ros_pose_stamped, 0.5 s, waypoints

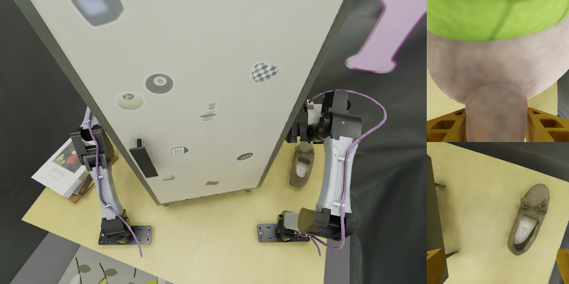R 268 -352 315, 47 1 -88, 0 -100 -1, 93. L 500 308 122, 23 -51 -82, 57 -62 55, 39. Camera -167 -25 985, 52 -1 -85, -2 -100 1
right_pose: {position: {x: 0.2680, y: -0.3521, z: 0.3150}, orientation: {x: -0.970, y: 0.000, z: -0.243, w: 0.006}}
right_gripper: {position: 0.0930}
left_pose: {position: {x: 0.5003, y: 0.3076, z: 0.1222}, orientation: {x: 0.899, y: 0.322, z: 0.025, w: 0.295}}
left_gripper: {position: 0.0386}

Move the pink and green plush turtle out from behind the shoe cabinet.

left_pose: {position: {x: 0.4946, y: 0.3257, z: 0.1222}, orientation: {x: 0.900, y: 0.311, z: 0.035, w: 0.304}}
left_gripper: {position: 0.0319}
